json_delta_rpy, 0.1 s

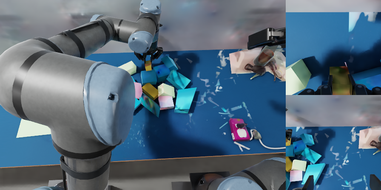R 372 -348 425, 48 -2 -87, -1 -100 2, 88. L 603 -60 70, 0 0 -100, 2 -100 0, 28. Camera 61 -3 774, 45 -3 -89, -5 -100 1

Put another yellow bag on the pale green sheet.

{"left": {"position": {"x": -0.4, "y": 2.1, "z": 4.2}, "grip": 0.16}}
